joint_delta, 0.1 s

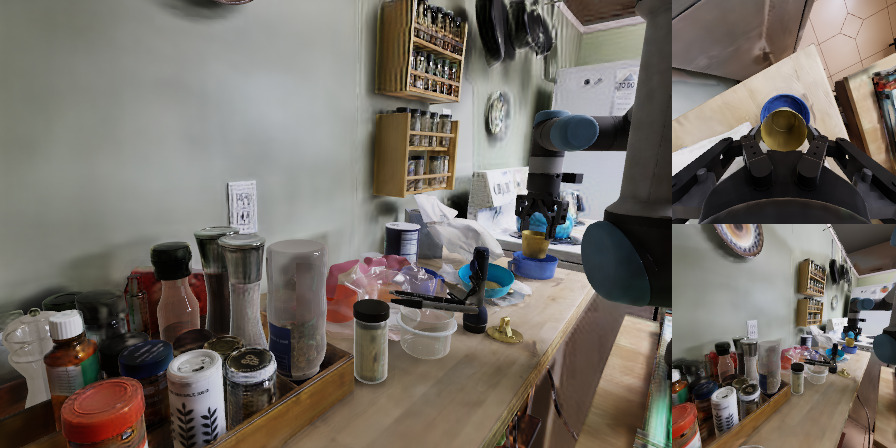R joints -236 -88 124 -126 -90 60, 353 -286 115, 1 0 -100, -90 43 -1, 66. Camera 91 744 320, 68 -71 -20, -72 -69 1

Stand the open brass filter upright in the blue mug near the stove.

R499518514471500499460
